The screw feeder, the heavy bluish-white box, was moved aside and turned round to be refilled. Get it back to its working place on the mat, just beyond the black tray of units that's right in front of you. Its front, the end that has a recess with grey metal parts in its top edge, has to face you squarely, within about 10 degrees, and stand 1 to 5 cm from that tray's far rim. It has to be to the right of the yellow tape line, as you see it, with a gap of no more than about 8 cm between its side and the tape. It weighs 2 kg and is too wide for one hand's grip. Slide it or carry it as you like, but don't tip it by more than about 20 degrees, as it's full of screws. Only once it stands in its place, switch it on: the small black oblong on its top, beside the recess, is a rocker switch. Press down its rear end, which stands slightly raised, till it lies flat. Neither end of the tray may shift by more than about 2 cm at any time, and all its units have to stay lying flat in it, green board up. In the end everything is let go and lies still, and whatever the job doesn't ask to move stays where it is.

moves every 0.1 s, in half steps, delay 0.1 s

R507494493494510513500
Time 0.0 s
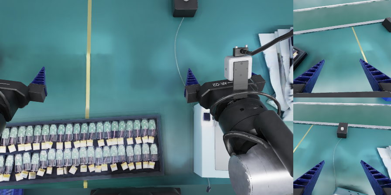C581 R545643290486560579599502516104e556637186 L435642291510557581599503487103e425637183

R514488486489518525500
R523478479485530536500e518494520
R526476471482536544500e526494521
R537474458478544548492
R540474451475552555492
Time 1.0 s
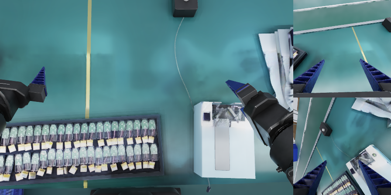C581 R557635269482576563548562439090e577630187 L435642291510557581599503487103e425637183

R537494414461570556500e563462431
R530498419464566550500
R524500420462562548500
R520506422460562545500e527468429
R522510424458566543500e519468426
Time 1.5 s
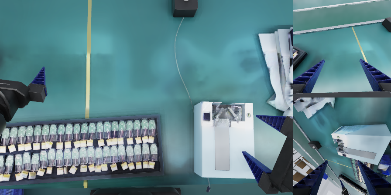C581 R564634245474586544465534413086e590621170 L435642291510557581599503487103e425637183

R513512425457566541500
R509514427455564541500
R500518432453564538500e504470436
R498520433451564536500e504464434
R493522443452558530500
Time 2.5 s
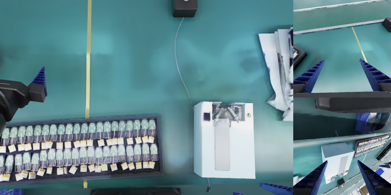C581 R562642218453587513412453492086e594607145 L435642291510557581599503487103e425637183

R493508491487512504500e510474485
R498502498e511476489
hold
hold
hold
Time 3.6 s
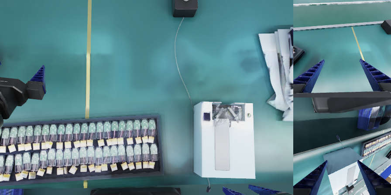C581 R561656217457589516411455504086e590604137 L435642291512559579599496488103e419636186

R487544508507502495500 L503498506492496487500e471488523
R492546515509504493500 L509498507488496480500e466484530
R490532519506502497500 L507498509486496480495
R494516519502502498500 L511498511485494478495
R499504522 L514496514483492476495
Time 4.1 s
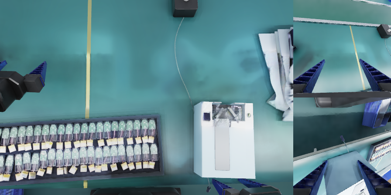C581 R559667220462590522408460504086e583609136 L437642293519565574598480493100e415633193

R500498520500498500500 L518496514481490473500e482480546
R503498521500492498500 L520496515479490475500e476476545
R505500525502492498500 L519500512478492479500
R510498533506490497500 L525498513481490477495
R515496542508486497500 L525498513479488477495
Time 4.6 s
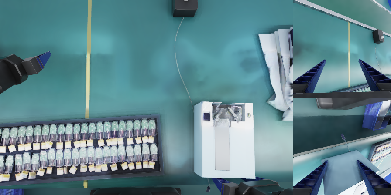C581 R559667222462591517408461501084e587610140 L442641296528573563590457509095e414629204

R500500500500500500500 L500500500500500500500
R500500500 L500500500500500500500
L504506497493496495500
L508496503
hold
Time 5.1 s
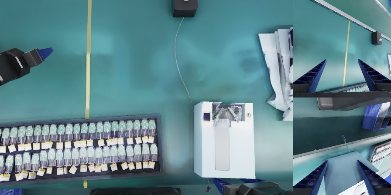C581 R559667221462591516408461501084e586610140 L444642297529574560588455513092e416628208

hold
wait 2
R498500504508506499500 L504500500498500498490
R497500508518512498500 L504500502497498494490
R497498506514510498500 L504500502493496491494e473486505
R499494506506504497500 L504500502491494491500e467482508
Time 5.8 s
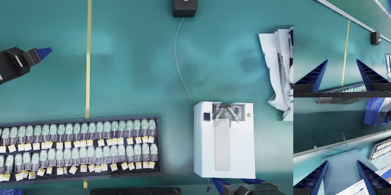C581 R558667222463590525408462502084e582610135 L444641297531574559586452515083e416628208

R501490510 L505500505491494493500
R501488512504498499500 L511500505491494491500
R504486517504494497500 L513500506487492488500
R505484521504492497500 L513500506485490488500e479480520
R509484527504490497500 L517498506485490488500e473476519
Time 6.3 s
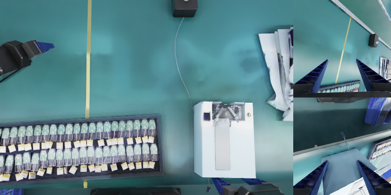C581 R559666223465590526407463501085e582610136 L447641298534577554580446526082e413625212

R508486529504488499500 L515502506485490490500
R510488533506486497500 L521500507485490488500
R511488538506486497500 L523500507483490488500
R513490542506486497500 L525500507483488490500e489474525
R513492542506486497500 L527498507483488490500e483472524
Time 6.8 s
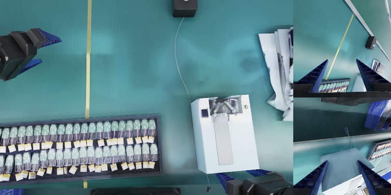C581 R561664227464591521407465491085e589610143 L452641299538580546570442542082e413620218

R513492542506486497500 L523502507485488494500
R512490546506486497500 L527500507485488492500
R510490546506488497500 L531502508483488492500
R510490546506488497500 L529502508483486494500e497474526
R510490546506486497500 L531502508484486496500e493470525
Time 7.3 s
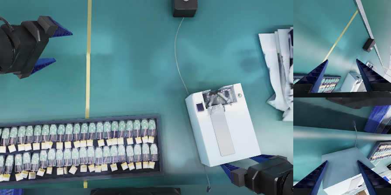C581 R564664233463591518408467480085e595610152 L459641301540583539559445559082e414616224

R500500500500500500500 L500500500500500500500
R500500500500500500500 L500500500500500500500
R504500513500494498500 L496504501496494501500
R504502502 L504500500
L500502500
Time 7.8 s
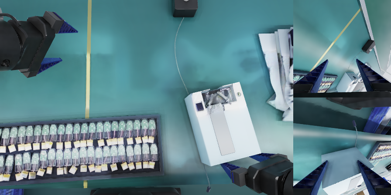C581 R564663233463591517408467477085e595611153 L462641302539585537556447564082e412613226

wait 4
R501514492505502491500
R500526486510506481500
R487530488509504479500
R486530496507500479500
R485514504503498488500
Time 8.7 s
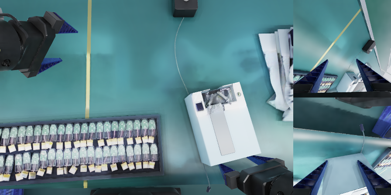C581 R565669232478595522404483478085e592611148 L462641302538585537556447564082e412613226

R487498506
R495490511502498498500
R495488511
R494488515500496500500
R496488520
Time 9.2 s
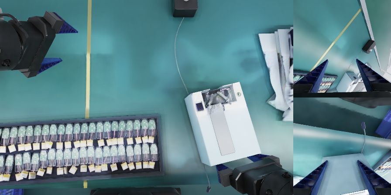C581 R563669233481596522404487476085e592613151 L462641302538585537556447564082e412613226

R496488530502492500500
R500486536506488501500
R503484545510486501500
R499480558512486501500e519496539
R499480576514482504500e525498558
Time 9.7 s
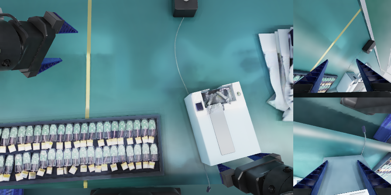C581 R564669233481597516406486470084e595612155 L462641302538585537556447564082e412613226

R505482571514484502500
R500500500500500500500
R500500500500500500500
R489502489496492503500
R502496516
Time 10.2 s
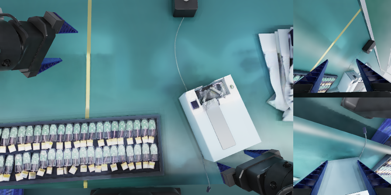C581 R564668234480597513408486464084e597611158 L462641302538585537556447564082e412613226

hold
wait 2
R501510506510502499500
R502518512521502497500
R495514507515502496500
R491506507504502497500
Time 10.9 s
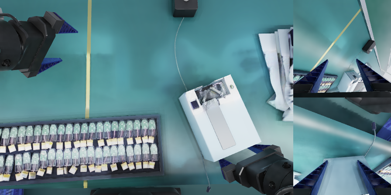C581 R566670237482596522407491463084e595612156 L462641302538585537556447564082e412613226

R491498509
R493494507500498500500
R493490507
R493490509
R494488513502496500500
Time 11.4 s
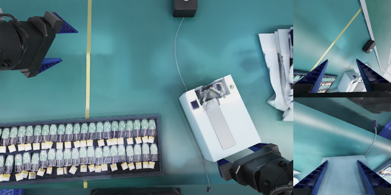C581 R565670238484596522407493463085e595613157 L462641302538585537556447564082e412613226

R496488518504492500500
R497488524506490501500
R496486532506492501500
R495480540508492501500
R492476545510490501500e514498536
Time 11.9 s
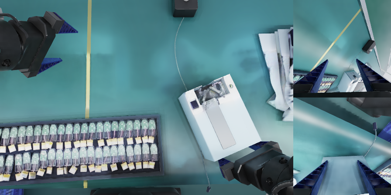C581 R565670238483597518409492458084e597612160 L462641302538585537556447564082e412613226

R494474548510490501500
R494484530506492501500
R494486532506490501500
R494486532506490503500
R492484533508490503500
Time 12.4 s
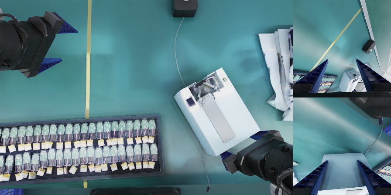C581 R566667244483597518413493451085e600611167 L462641302538585537556447564082e412613226

R492486533508492501500
R490482533506492501500
R490478533506492503500
R490480535508492503500
R490484533508492501500e513486524
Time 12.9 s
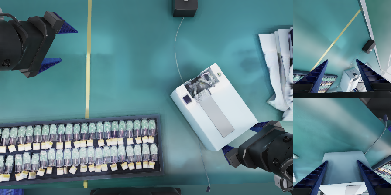C581 R566665248482597517417494445085e602610173 L462641302538585537556447564082e412613226

R490484533508490501500e513484526
R488482533506490503500
R486482533506492503500
R486482533508492503500
R488484531506492503500
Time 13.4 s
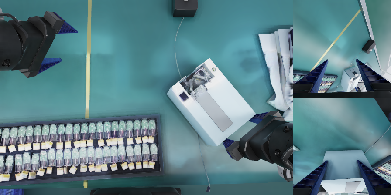C581 R565663253481597516421495439085e604608179 L462641302538585537556447564082e412613226

R486484531506490503500
R486484531506490503500
R486486531506492503500
R484486530505492505500
R484484530507490505500e507486521
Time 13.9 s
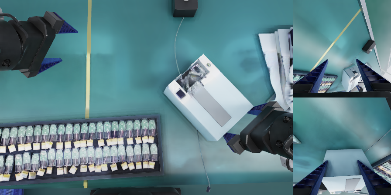C581 R565662257481597515426496433085e604607184 L462641302538585537556447564082e412613226

R484484530508490503500e507484523
R482486528506490503500
R482484530506492503500
R480484530505492505500
R480484530505490505500
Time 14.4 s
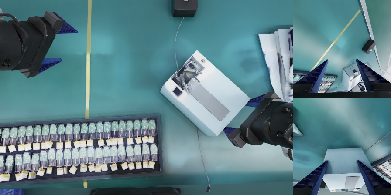C581 R564661261480597514431497428085e605604189 L462641302538585537556447564082e412613226

R480484528505490505500
R481484526506492503500
R481486526506492503500
R478486528505490505500
R478486528505490505500e501486524
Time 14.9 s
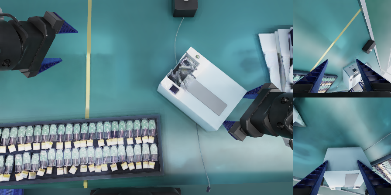C581 R563659266480597514436497423085e605603194 L462641302538585537556447564082e412613226

R479486520505494505500e504486515
R479486520505494505500
R479488520503494504500
R477484521505494505500
R477484519505494505500
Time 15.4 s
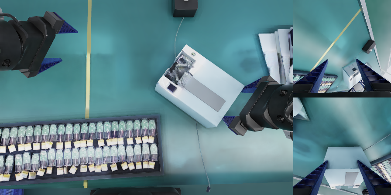C581 R562658269479597513440498420085e605601198 L462641302538585537556447564082e412613226

R477486519505492507500
R477488519503492506500
R478490515503496504500
R478488511503498504500
R479488509505498507500
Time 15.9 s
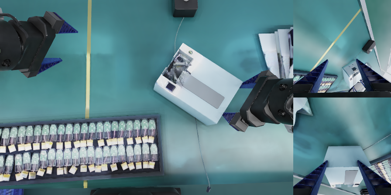C581 R562657271479597512443498418085e604601201 L462641302538585537556447564082e412613226

R479488509505498507500
R500500500500500500500
hold
hold
hold
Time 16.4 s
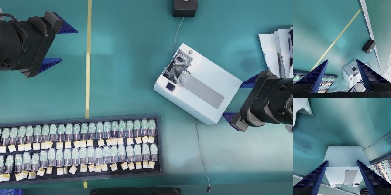C581 R562657271479597512443498418085e604600200 L462641302538585537556447564082e413613226

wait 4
R504504497502500500500 L533500496497500492500
R511510491504500499500 L567500494492500481500
R514520488506500497500 L602502490488502480500
R514526486504500497500 L618504490488500486500e547494524
R510530487504500497500 L626506489487502492500e553484531
R505530493 L623508487486502498500
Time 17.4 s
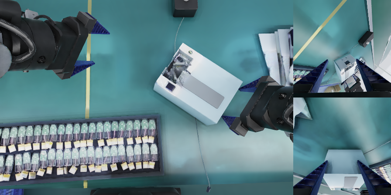C581 R564661269480597517443503418085e605602195 L484642300549582530549446569082e423613229

R499532494502498498500 L623512487485502504500
R499534494504498497500 L625516487485502508500
R499530494 L598518488485500510500e566450534
R497524494 L574518489487500510500e551448528
R500514498 L531514498495500509500
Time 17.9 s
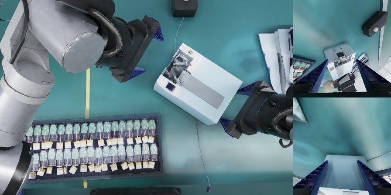C581 R564667269482596520444507418085e605604192 L513645297545587518551458575082e440605237

R500508496 L510504497
R500504496
R500502496
R500502498
R502502498
R502502498
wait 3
R502506498502502500500 L500530502
R500510498 L500560502
R494506499 L500562496
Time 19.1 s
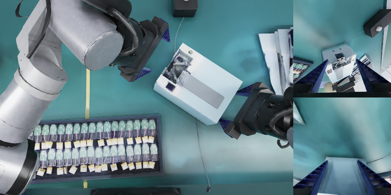C581 R564669268482596520443507418085e604605191 L515650297543589518552460575082e443602238

R492504503 L507560493
R489508505 L513568492e493516491
R489506505500502500500 L510560487498500498500e489510495
R491502505 L505538491
R491500505 L511528489
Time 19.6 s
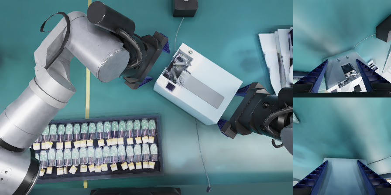C581 R563671269483596521442507419085e603607192 L517664296543588517552460575082e443606236

R489500505 L516516488
R491498505 L513506490
R491494505 L511496493e491490509
R491492507 L507494495e485486510
R484490512502498500500 L493494505
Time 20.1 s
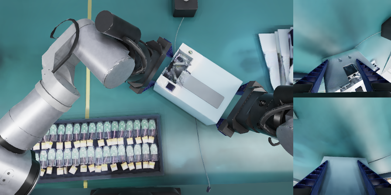C581 R561671269483597520442507419085e602607193 L520666294544588517551460576082e443607236

R478488517504496500500 L493494505502498500500
R471486523506496501500 L487492508
R466484528508496503500 L485494506500496500500
R460482533510494503500 L479498509
R455482537510494503500 L477496509500496498500e475490507
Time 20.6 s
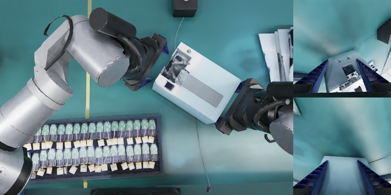C581 R560671271487597519445509417085e601607197 L516665296542589519550460577082e440605237

R460480533510492503500 L475496509500494498500e471490506
R464480528510492503500 L481496508500496500500
R464480530510492503500 L490494503500496500500
R462480530510492503500 L485494506500494500500
R462480528510492503500 L483494504500494498500
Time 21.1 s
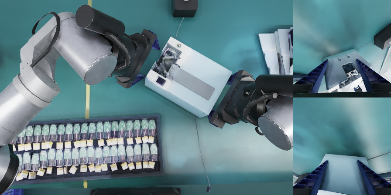C581 R555669276488597523449513415085e599608201 L511664298542589521546460579082e435604238

R462482528508492503500 L481496504500494498500
R462480528507490505500 L481496504500494500500
R462480528509490505500 L482496502500492500500
R465480526510490503500 L482496502500492500500
R465482524510490503500 L482496502500494500500
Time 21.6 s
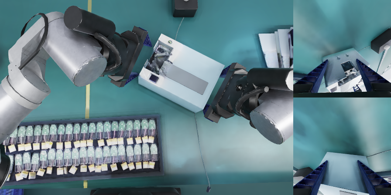C581 R552667280488596525454517413085e597608205 L506663300540588524541460582082e431605237

R463480524509490505500 L481494504500494498500
R465482522507490505500 L480494502498492498500
R461482523507488505500e484508516 L478496501498492500500
R461482523510488503500e484510516 L480496502500492500500
R461482521509488505500 L480496500500492500500
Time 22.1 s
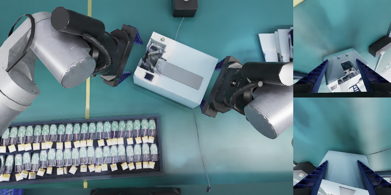C581 R549665284488595528461521410085e595608208 L500661301539589526535460585082e426605236

R459480521507488505500 L480496500500492500500
R448478526509484505500e485500522 L480494500500492498500
R448478528509484505500 L480494500500492498500
R457482521507488505500 L478496497500492500500
R461482519507488505500 L482496496500492500500
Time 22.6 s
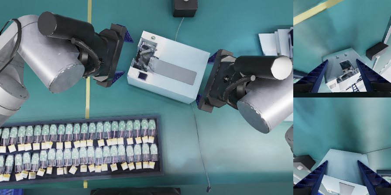C581 R545664288487595530468525408085e593609211 L495660301537588529528460587082e422606235

R460482517509486505500 L482496496500490500500
R458482517507486507500 L482494496500490500500
R456482517507486507500 L480494496500492498500
R454482516507486505500e486502514 L482494496500492498500
R447480520509484507500 L482496496500490500500
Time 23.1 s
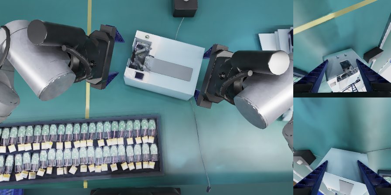C581 R542662291486594532476529407085e591608214 L490659300534588532521460589082e418607233

R454482516507484507500 L485496494500490500500
R458484515505486505500 L483496492500490500500
R456484513505486505500 L483496492500490500500
R463486507505488507500 L493496495
R465488506505490507500 L497498496500496498500
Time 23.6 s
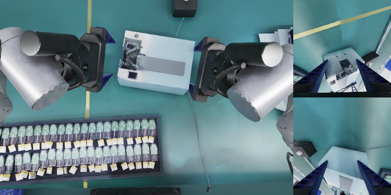C581 R537660294483592534485532407085e589608217 L485658299530589535513460591082e415608231

R465488504503490506500 L495498495500494498500
R467486504503490506500 L491498495
R469488502503492506500 L494496497500498500500
R469488502503492506500 L496496498500496500500
R468486502503492506500 L496496498
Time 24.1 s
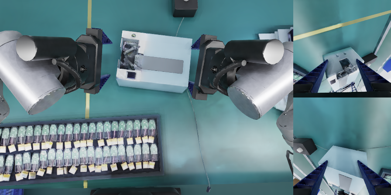C581 R536659295482592535489534406085e589607218 L484657298529588536509460591082e413608230

R469486502503492506500 L497498496500498500500
R472488501503494506500
R474490501501494506500 L504500499
R478490499501494506500 L504500499
R482490500501496506500 L508500497
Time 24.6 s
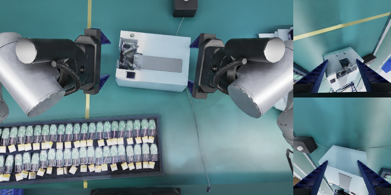C581 R536659296481592535491534406085e589607218 L483657298529588537508459591082e413608230

R482492498501496506500 L508500499
R482492498503496506500 L506500499
R482492500501496504500
R482492500e491504505
R482492500
